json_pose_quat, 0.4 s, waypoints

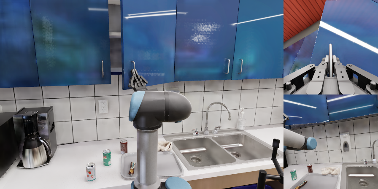R 370 130 664, 43 26 87, 51 -86 0, 8. Camera -686 313 784, 95 -20 -22, -21 -98 0
{"arm": {"position": [0.370, 0.130, 0.664], "rotation": [0.254, -0.249, -0.069, -0.932], "gripper": 0.008}}

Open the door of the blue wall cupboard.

{"arm": {"position": [0.342, 0.108, 0.663], "rotation": [0.292, -0.247, -0.080, -0.921], "gripper": 0.000}}
